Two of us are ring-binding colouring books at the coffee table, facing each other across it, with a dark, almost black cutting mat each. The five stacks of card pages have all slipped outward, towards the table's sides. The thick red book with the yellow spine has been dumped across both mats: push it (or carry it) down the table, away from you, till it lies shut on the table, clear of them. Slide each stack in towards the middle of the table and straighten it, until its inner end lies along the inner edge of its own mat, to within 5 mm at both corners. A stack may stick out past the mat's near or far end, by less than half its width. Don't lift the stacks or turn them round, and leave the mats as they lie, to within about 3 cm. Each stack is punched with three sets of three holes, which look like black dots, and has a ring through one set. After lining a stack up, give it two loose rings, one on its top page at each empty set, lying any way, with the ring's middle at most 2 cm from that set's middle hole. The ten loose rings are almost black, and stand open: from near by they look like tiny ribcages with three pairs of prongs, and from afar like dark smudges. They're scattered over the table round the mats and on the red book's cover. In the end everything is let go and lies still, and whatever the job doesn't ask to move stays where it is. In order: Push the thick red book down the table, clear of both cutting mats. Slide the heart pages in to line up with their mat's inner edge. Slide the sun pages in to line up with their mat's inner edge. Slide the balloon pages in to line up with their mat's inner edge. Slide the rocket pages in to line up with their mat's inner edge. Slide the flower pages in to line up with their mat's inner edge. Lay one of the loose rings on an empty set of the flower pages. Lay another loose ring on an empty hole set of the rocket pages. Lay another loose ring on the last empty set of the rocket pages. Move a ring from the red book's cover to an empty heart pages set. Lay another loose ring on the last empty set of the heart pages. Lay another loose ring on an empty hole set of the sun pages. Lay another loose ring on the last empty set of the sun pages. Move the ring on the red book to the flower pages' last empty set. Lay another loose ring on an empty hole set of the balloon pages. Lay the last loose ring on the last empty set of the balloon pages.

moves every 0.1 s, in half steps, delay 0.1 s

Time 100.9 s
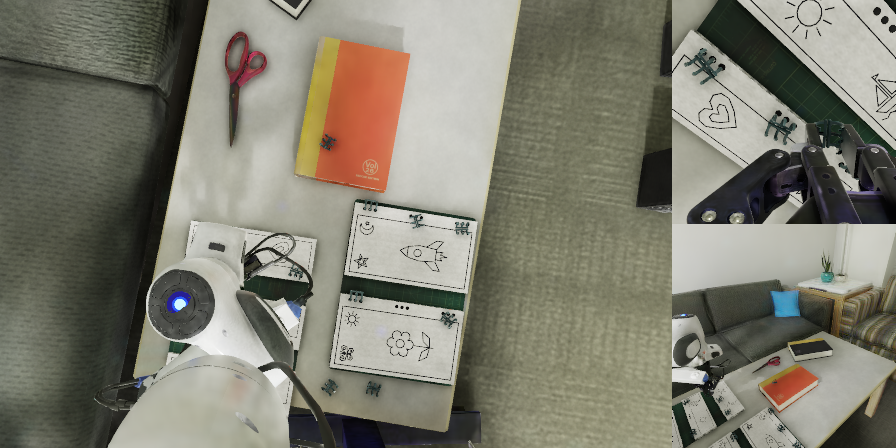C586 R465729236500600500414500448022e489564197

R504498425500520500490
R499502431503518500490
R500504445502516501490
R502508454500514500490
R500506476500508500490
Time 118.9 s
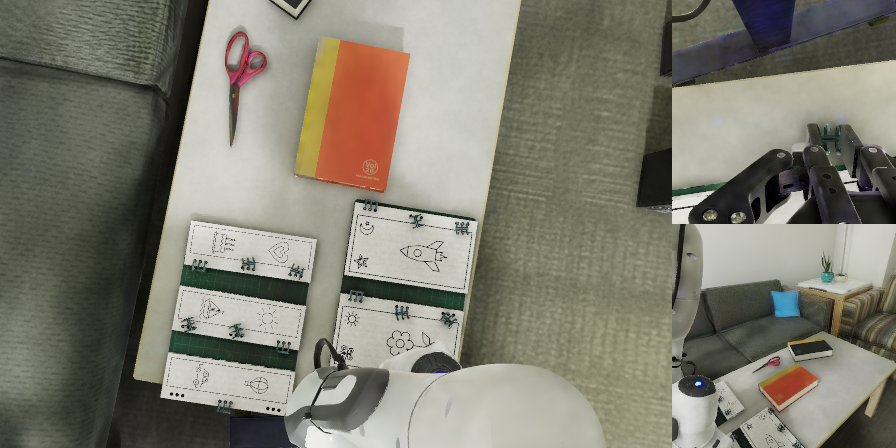C586 R524737189490595471405500530020e531568205

R435474489491474498490
R444504489491478498490
R447506491491478498490
R443500496492476501490
R449500498493478499490
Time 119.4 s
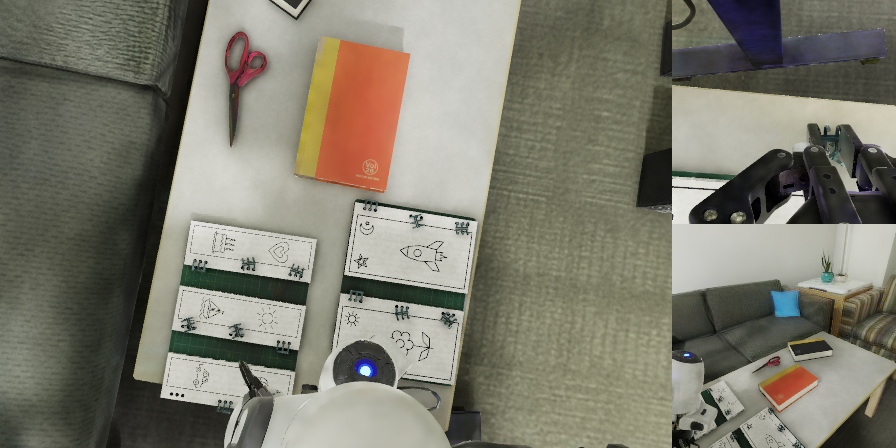C586 R509731186498593463400501508019e509561203

R446500493491478498490
R443500493490474499490
R450500497493480499490
R453502496496484499490
R458504493494484500490
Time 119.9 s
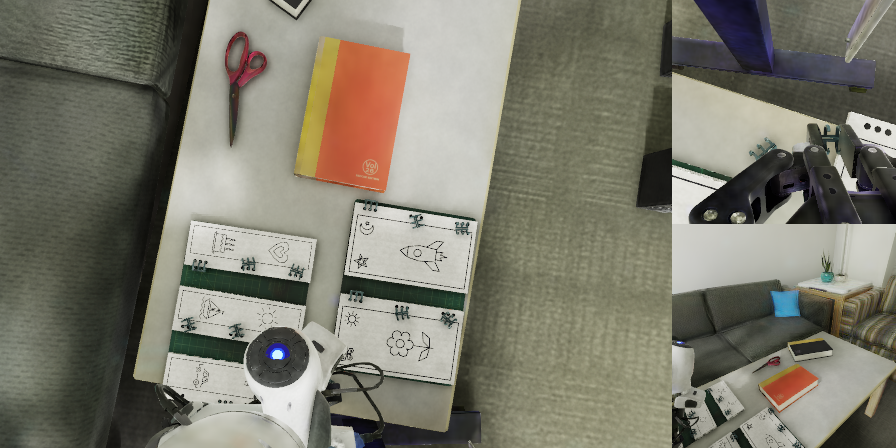C586 R494731185507590458401501487019e490560197

R457504497494488500490
R477504499498494499490
R484508497497490500490
R486512498494486500490
R479512500496488499490
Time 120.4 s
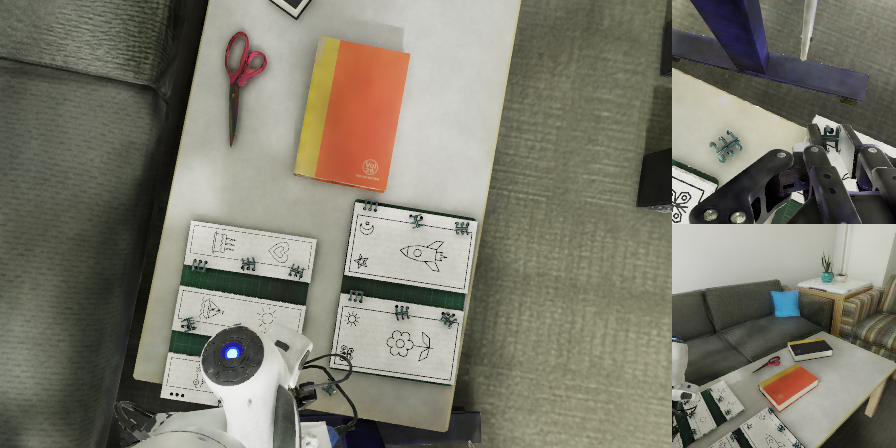C586 R486731183511589455403500476019e483561194

R482510500497490497490
R491506498498494499490
R499510502
R503514503
R500518500
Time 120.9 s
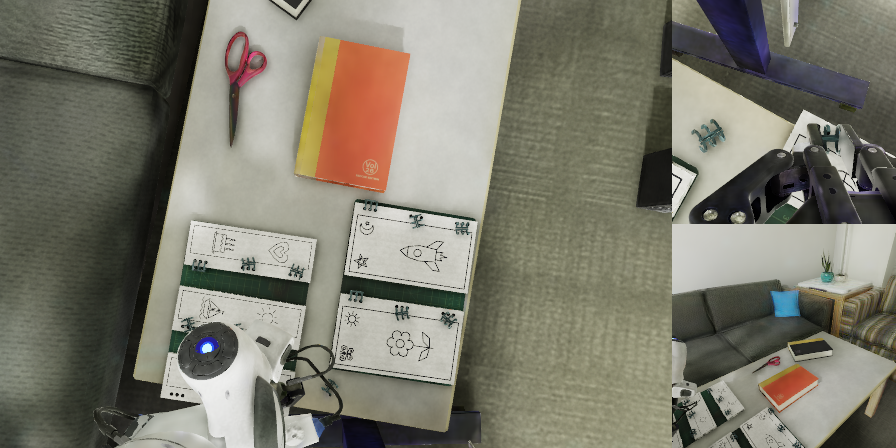C586 R483733183515588455405501470019e479562191

R497520500
R497512500
R499506502
hold
hold
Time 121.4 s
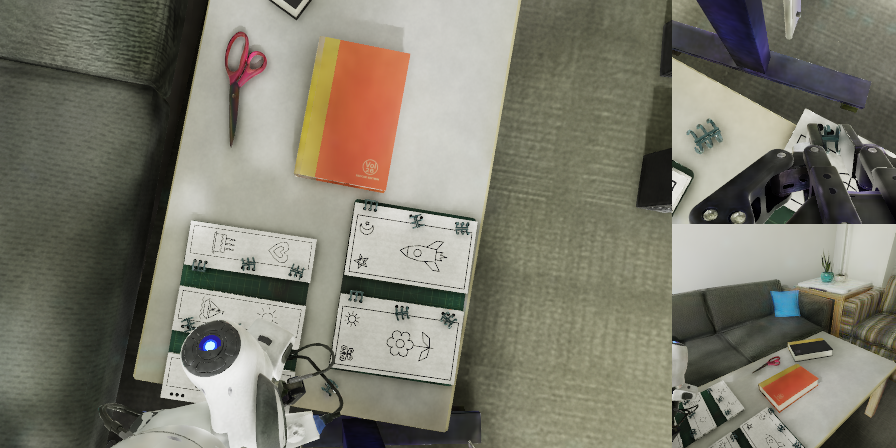C586 R483735183515588454405501470019e479565192

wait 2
R500502500499500502523
R498500499499500502523
R517474504502498501522
R536446510504494501513
R561452515504494501505
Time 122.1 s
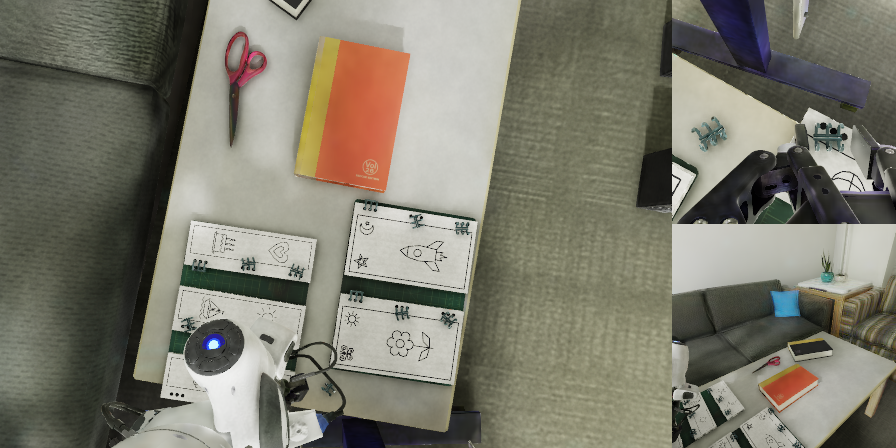C586 R485733184515588455405500468040e481564192

R564478515503496503500
R561506515503496503500
R533506507
R522498505503496500500
R523498507
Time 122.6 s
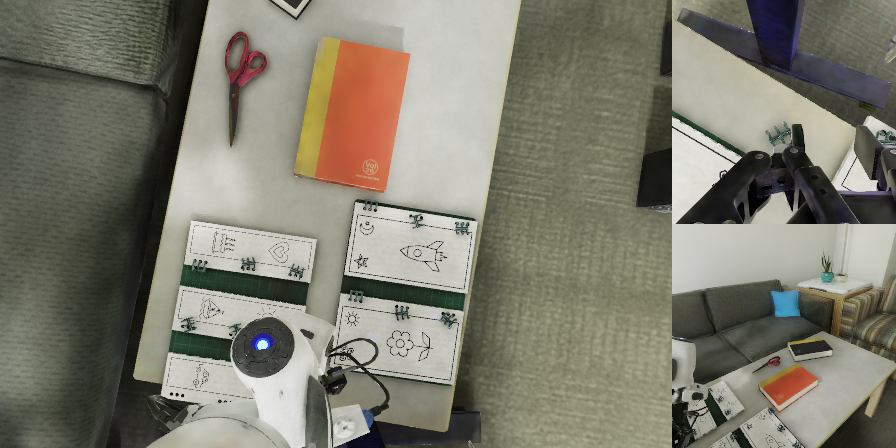C586 R498729188515589458406499465042e488559196

R530498508503496500500
R526498507
R517500504
R516500503
R515500505502498501500
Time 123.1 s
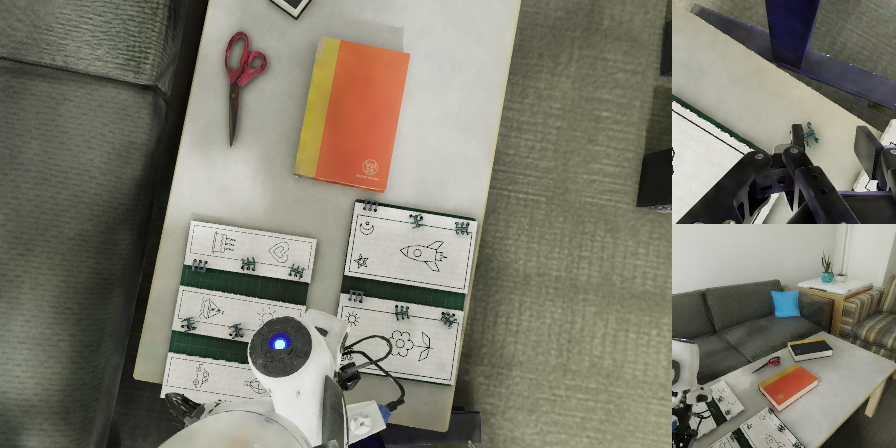C586 R504729189516590459407500463042e490559197

R515500505
R516500503503498500500
R511500502
R506500500
hold
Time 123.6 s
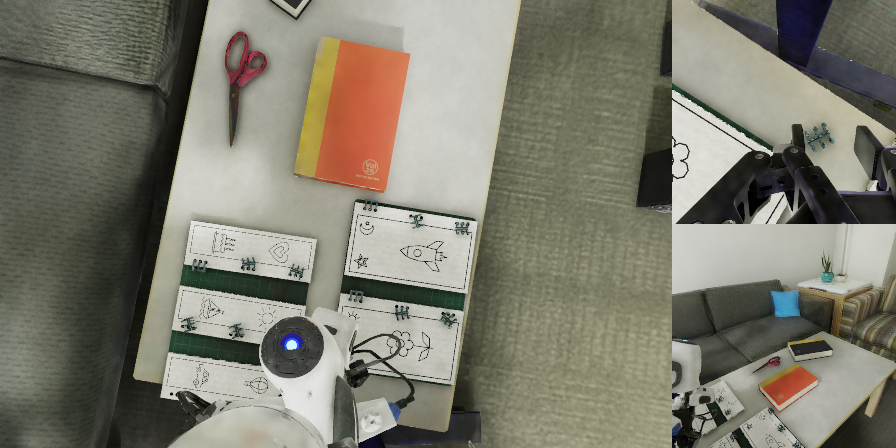C586 R507729190516591461407500462042e491559198

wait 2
R502516501
R502530501
R502536501
R500528500
R499518502
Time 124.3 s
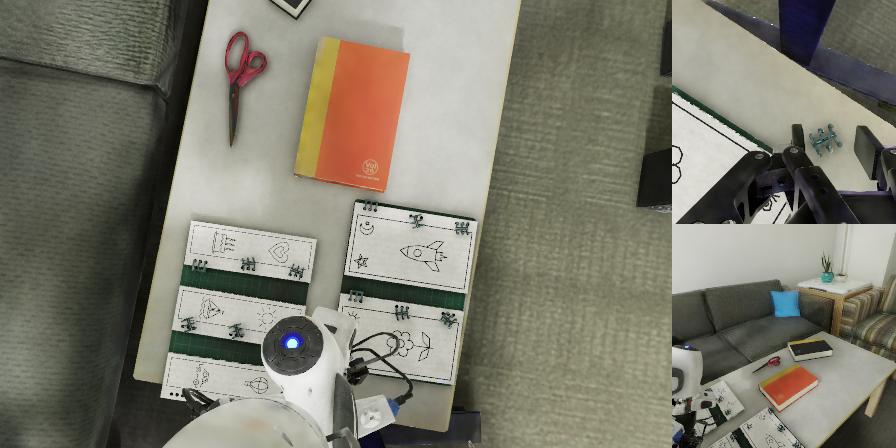C586 R508734190517591461408500462042e491564198

R497514503499500502500
R499514502
R497514500
R498514499
R498516499
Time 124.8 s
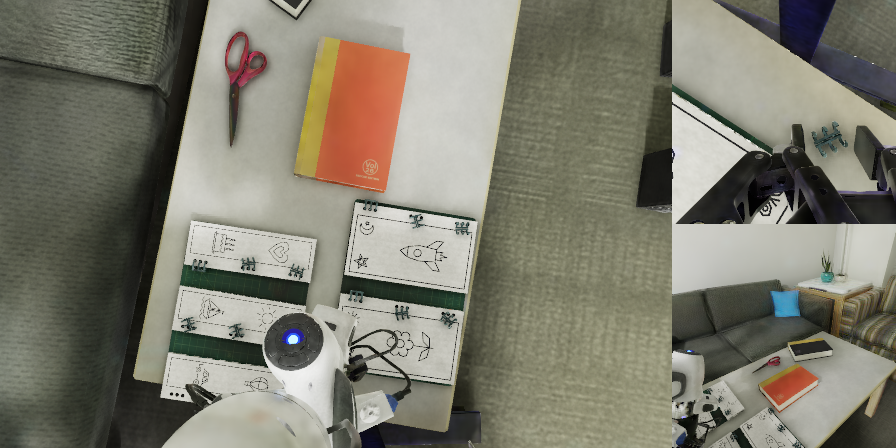C586 R508738190516590461408500461042e491567198

R499510502
R499504502
hold
hold
hold
R498498499500500500466
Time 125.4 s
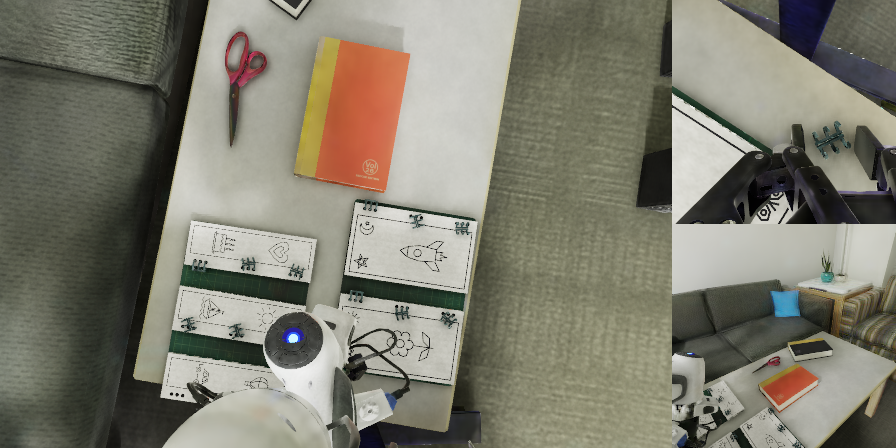C586 R507740190516590461408500461042e491569198

R498498499500500500466
R498498499500500500469
R499498502500500500479
R487460500500504500481
R474422499500508500482
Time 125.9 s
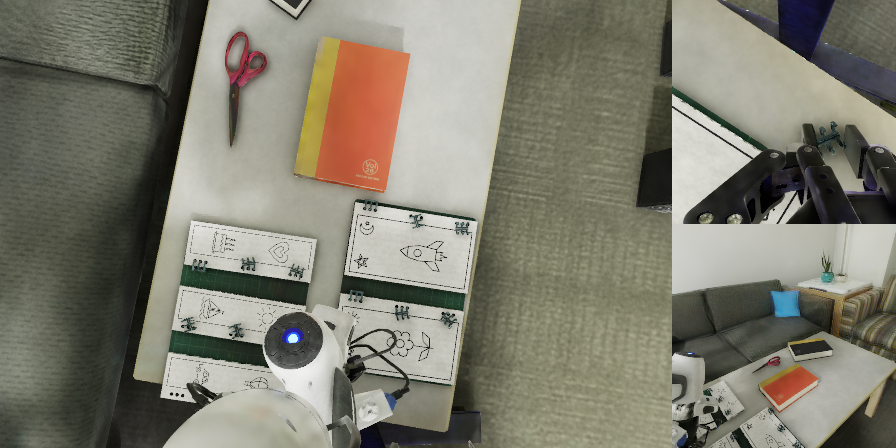C586 R507739190516590461408500462027e491568198

R449428498500518500482
R436466498500526500490
R443504496500522500490
R444506497500522500490
R433500501498526499490
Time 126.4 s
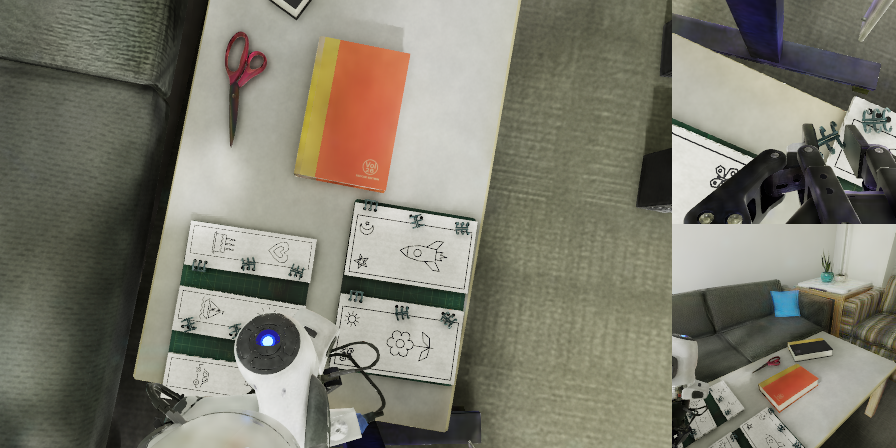C586 R494728190509591459402500479026e490557197

R431500501500524500490
R436502500500524500490
R436502498500528500490
R436502500499524502490
R435504499499524502490
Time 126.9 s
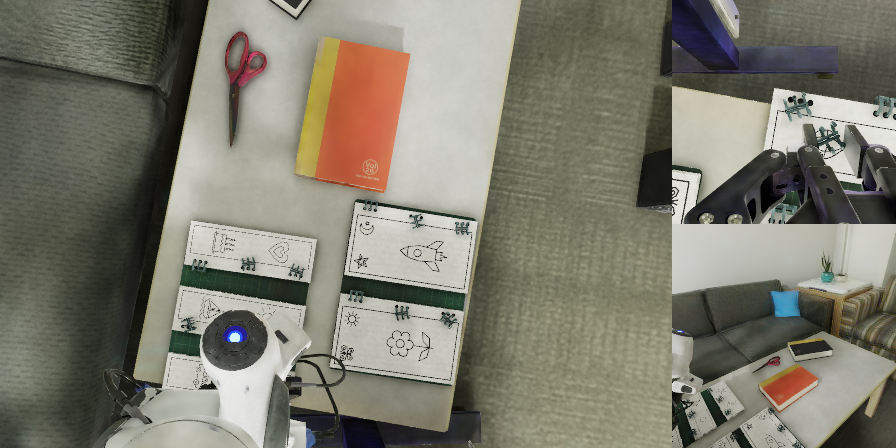C586 R476727190499590457400500503026e487557195

R432506499500526500490
R435506499500524500490
R436504500501524498490
R433504501501526498490
R436504500502522501490
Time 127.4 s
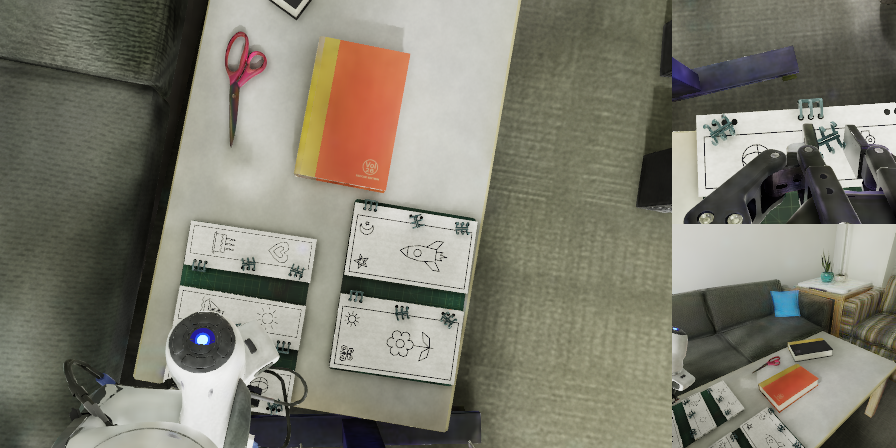C586 R459727190489590459404500526026e484559194

R440510499502520501490
R450514499500522500490
R452514501500518500490
R473508501500508500490
R483514501500506500490
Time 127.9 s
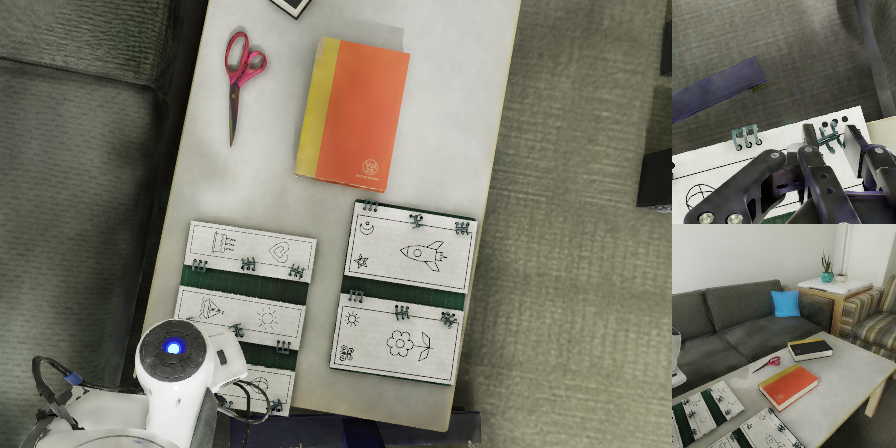C586 R445729190482590461410500543026e482562193

R487520500500508500490
R484524500502508501490
R486520498502506501490
R492512501
R495512503
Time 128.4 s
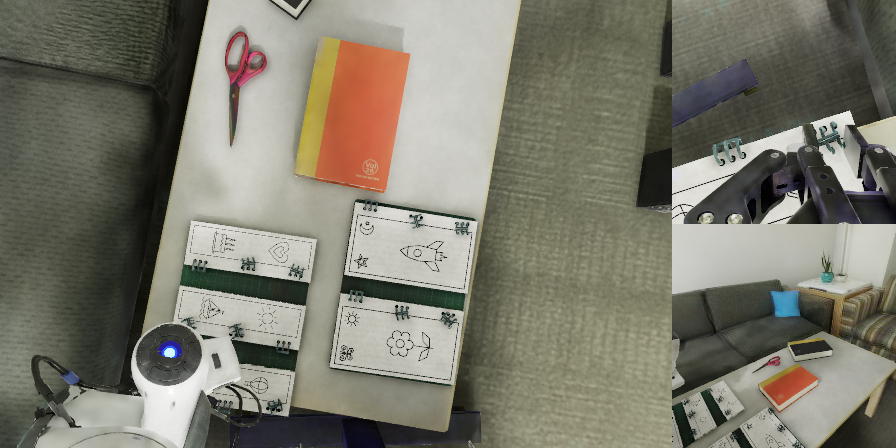C586 R442733190480590463412500547026e481566192

R497514500
R498518499
R500520500
R500514500
R500506500
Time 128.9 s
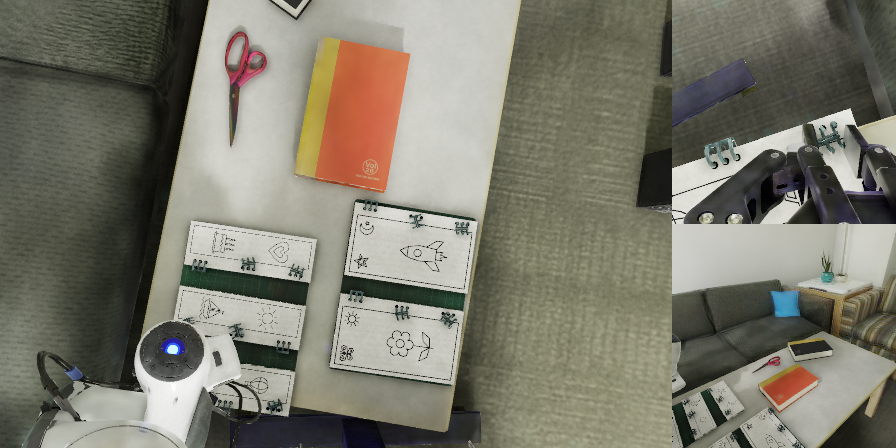C586 R442736190479590463412499548026e481569192

hold
hold
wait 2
R498502499500500497516
R500500500500500497516
R518466507504500498516
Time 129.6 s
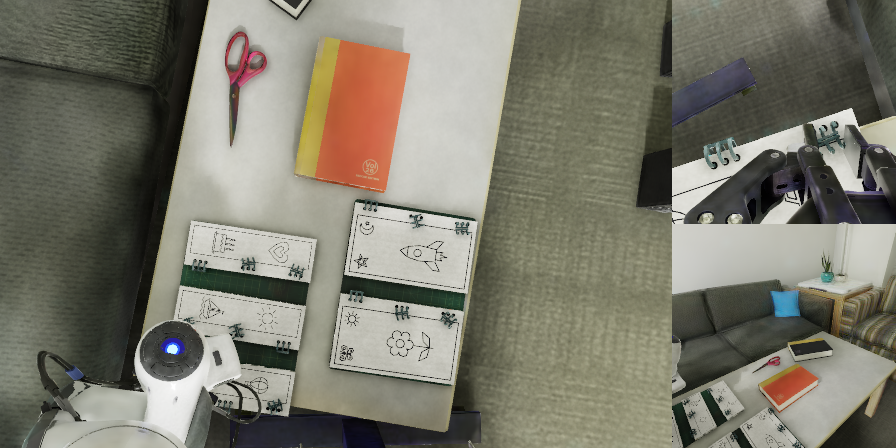C586 R442736190480591463412500548030e481568192

R536430513507502498508
R559432517508502497500
R564462518507500495500
R565490516507500495500
R561488518510500495500
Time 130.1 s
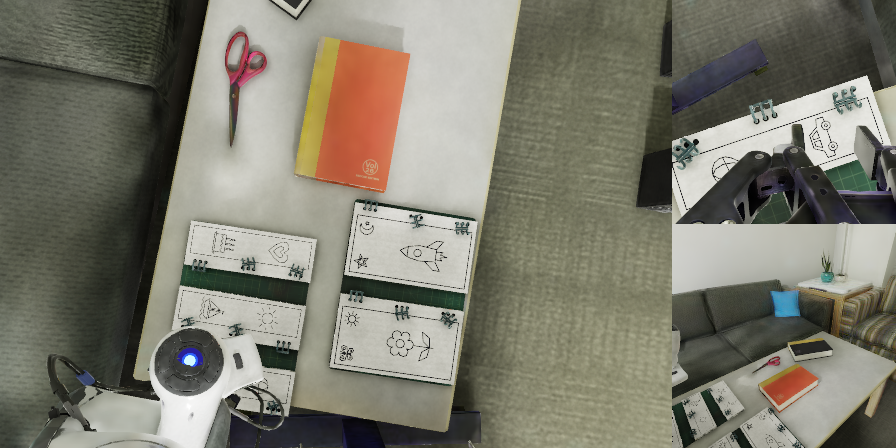C586 R454725194483593468412500548042e485556194

R561478521510500495500
R562478519510500495500
R562482519510500495500
R564484521510500495500
R562482519508500497500
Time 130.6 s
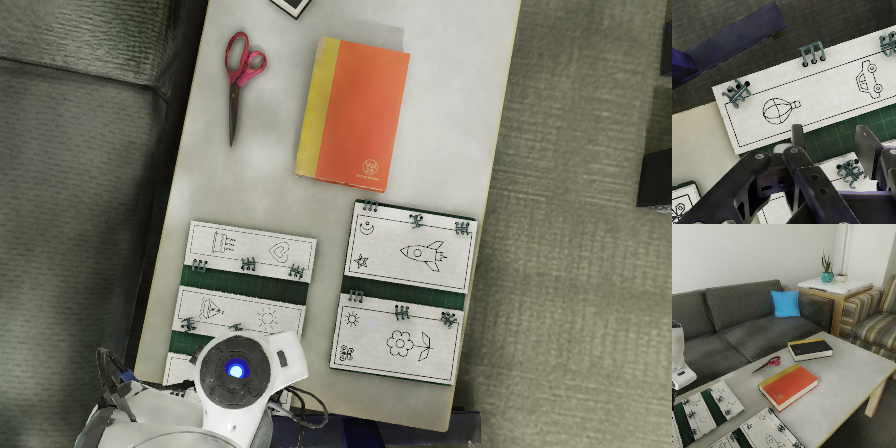C586 R470721200488596477412500548042e492552197

R562482519510500495500
R564482521510500495500
R561482518510500495500
R560482520508500497500
R561480521508500497500
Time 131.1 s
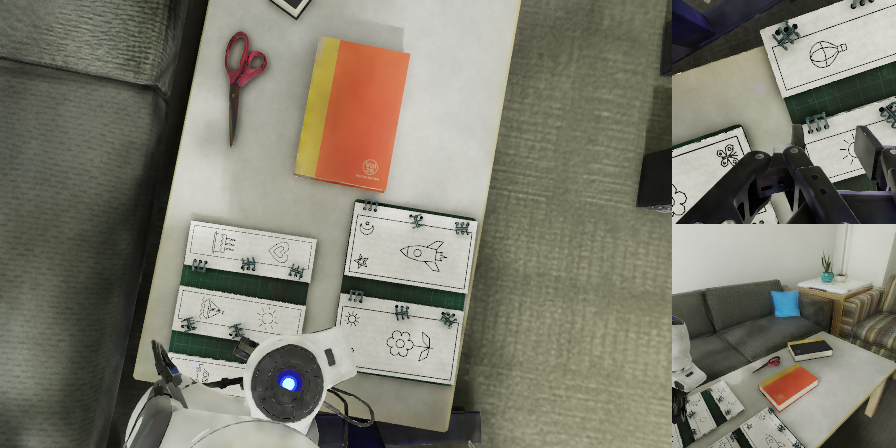C586 R487717206492599485412500548042e502548199

R561482521510500495500
R561482521510500495500
R561484518510500495500
R555484519508500497500
R533488510
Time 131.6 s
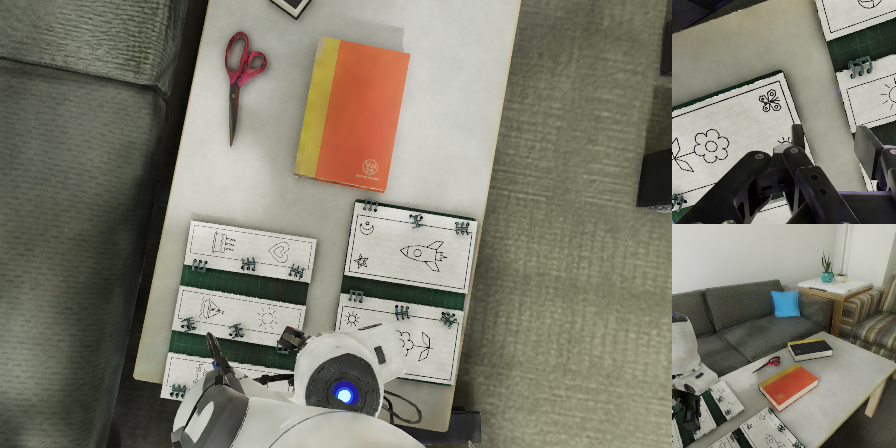C586 R504713212497600493412500548042e512545201

R525490508504500498500
R526490509505500497500
R530490508505500497500
R526494507
R518494507503500500500
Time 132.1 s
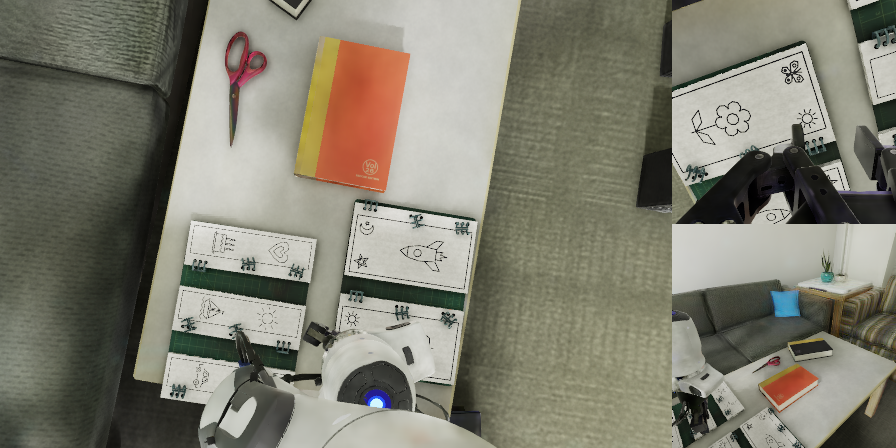C586 R511711214499600497412500548042e518543202

R512494505
R512494505504500498500
R512494505
R513496503
R511496502
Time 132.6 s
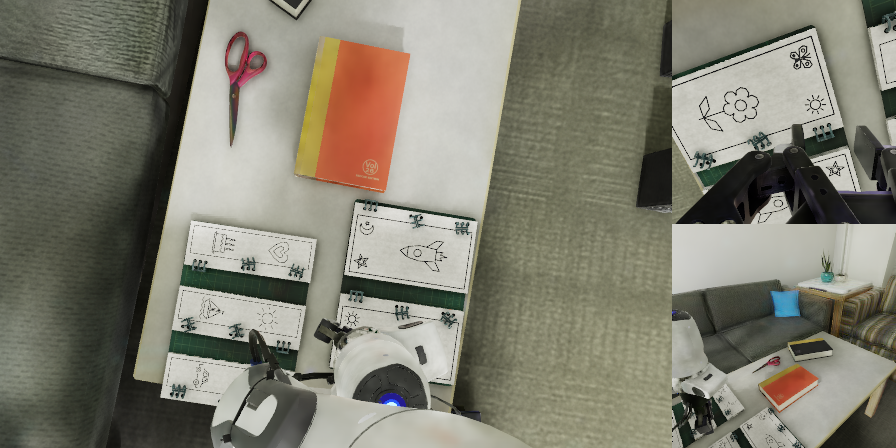C586 R516709216500600499412500548042e521543202

R506496502
hold
hold
hold
hold
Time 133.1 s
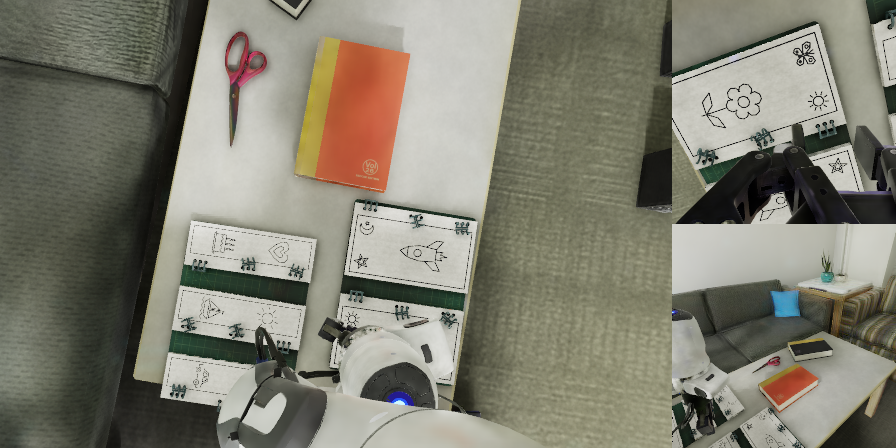C586 R517709217499600499412500548042e523542202

hold
hold
hold
hold
hold
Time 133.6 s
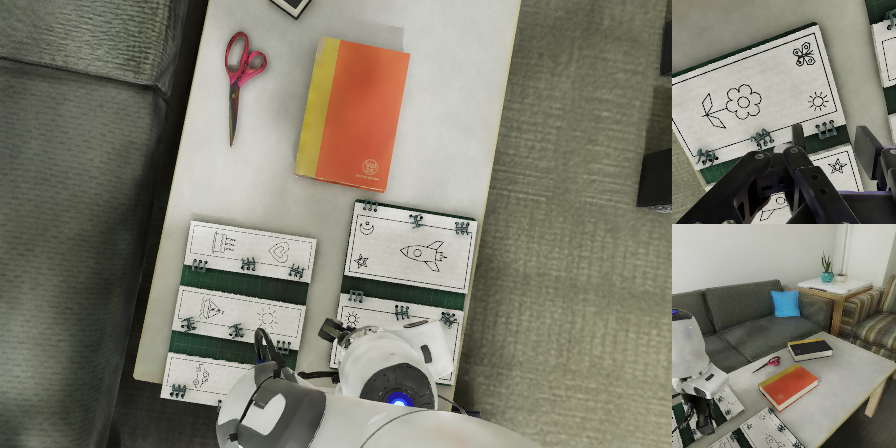C586 R517709216499600499412500548042e522542201

hold
hold
hold
hold
hold
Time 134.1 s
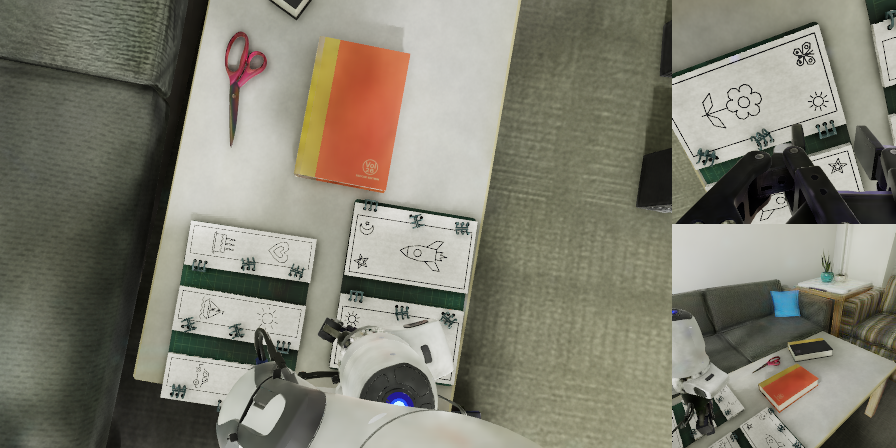C586 R517709216500600499412500548042e522542201

done
